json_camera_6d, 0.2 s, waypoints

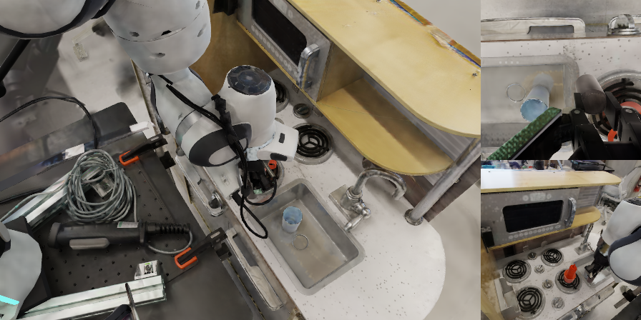R 27 54 888, 2 53 85, -52 -72 46, 27. Camera 883, 0 -53 -85
{"arm": {"position": [0.027, 0.054, 0.888], "rotation": [-0.854, 0.451, -0.258, -0.519, -0.719, 0.462], "gripper": 0.027}}

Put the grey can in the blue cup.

{"arm": {"position": [0.072, 0.064, 0.877], "rotation": [-0.807, 0.503, -0.310, -0.591, -0.683, 0.430], "gripper": 0.000}}
